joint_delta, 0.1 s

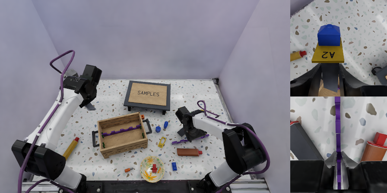R joints 21 93 52 -54 31 101, 251 -268 37, 11 -49 -86, -98 -19 -2, 8. L joints -16 90 96 -70 -40 -56, 350 299 263, 48 53 -70, 76 -65 3, 28. Camera -110 21 871, 62 -2 -78, -2 -100 2

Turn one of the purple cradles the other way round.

R501496502488498500492 L512507513494498494472
